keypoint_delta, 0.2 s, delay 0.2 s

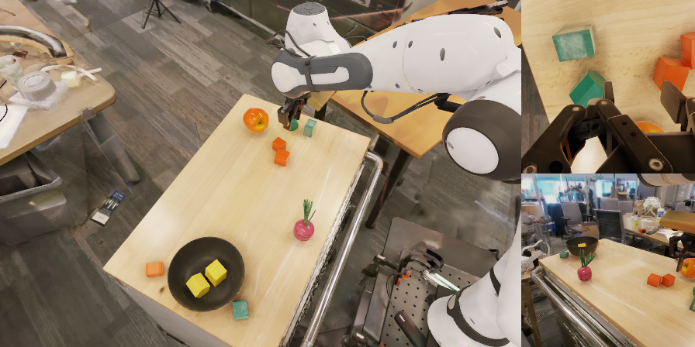R 91 736 718, -3 100 1, -56 0 -83, 50. Camera 815, 0 81 58, 100 0 0

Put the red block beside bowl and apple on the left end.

R455494468517499493496500499
